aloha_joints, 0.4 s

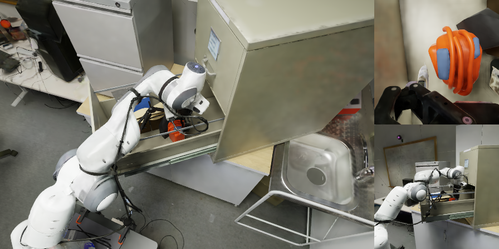R joints -21 39 1 -51 4 82 33, 655 -208 257, -9 14 -99, 80 60 1, 88. Camera 149 -455 1115, 52 21 -83, 40 -92 2
[-0.362, 0.672, 0.021, -0.898, 0.073, 1.430, 0.584, 1.00]

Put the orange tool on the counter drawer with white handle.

[-0.361, 0.632, 0.021, -0.999, 0.072, 1.489, 0.582, 0.99]
